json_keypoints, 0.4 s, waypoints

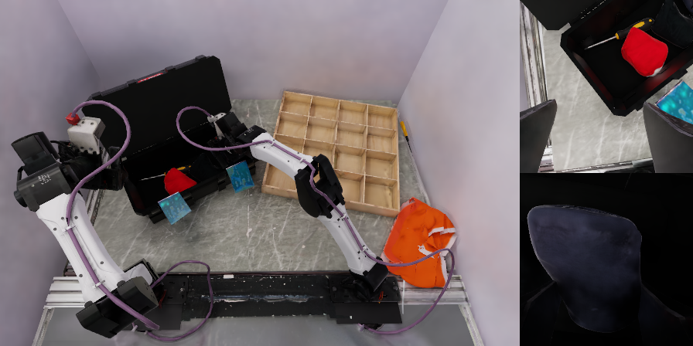R 442 100 42, 47 38 -80, 63 -78 0, 69. L 232 377 287, 76 -12 -64, -15 -99 0, 85. Camera -178 11 956, 52 -2 -86, -1 -100 1
{"right": {"points": [385.4, 54.7, 137.7, 413.9, 134.5, 41.8, 469.6, 65.5, 42.0]}, "left": {"points": [141.3, 391.7, 364.0, 224.0, 325.3, 287.1, 240.1, 429.2, 286.6]}}

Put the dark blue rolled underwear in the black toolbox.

{"right": {"points": [385.9, 64.4, 140.2, 428.4, 131.5, 46.9, 459.7, 92.8, 46.6]}, "left": {"points": [141.2, 391.7, 363.8, 223.8, 325.0, 286.9, 240.0, 429.3, 286.3]}}
